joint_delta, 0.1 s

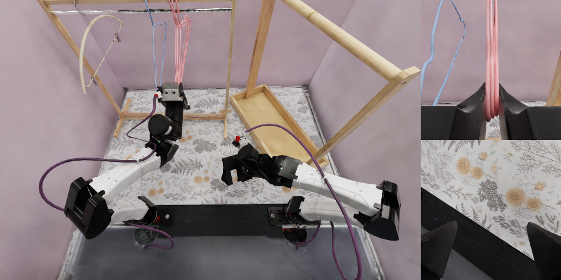R joints 60 62 47 -35 6 39, 139 -50 138, 41 51 -76, 41 -85 -34, 93. L joints -37 72 50 48 -32 12, 372 146 394, 93 -3 38, -5 -100 3, 11. Camera -131 25 852, 52 2 -86, 0 -100 -2

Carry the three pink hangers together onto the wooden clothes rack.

L501498498512507502489
